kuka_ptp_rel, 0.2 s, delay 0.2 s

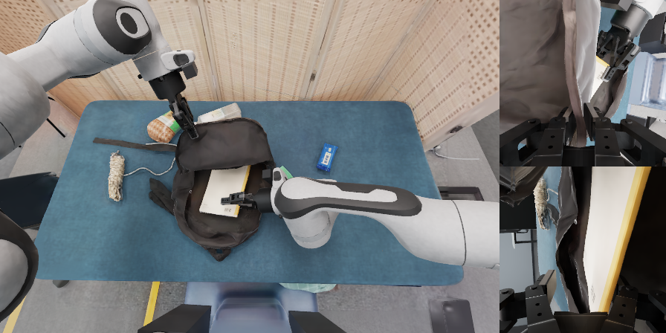R joints 126 -69 -111 -142 22 174 -74, 435 73 79, 0 89 -46, 2 -46 -89, 52. L joints 22 36 -28 -77 -6 82 21, 587 176 255, -48 -33 -81, -80 -22 56, 11. Camera 264 -2 764, 40 3 -91, 5 -100 -1

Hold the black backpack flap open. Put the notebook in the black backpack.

R: PTP_REL {A1 0.63, A2 1.29, A3 -0.26, A4 -0.21, A5 -0.29, A6 0.50, A7 1.44}
R: GRIP(85.0)
L: GRIP(0.5)
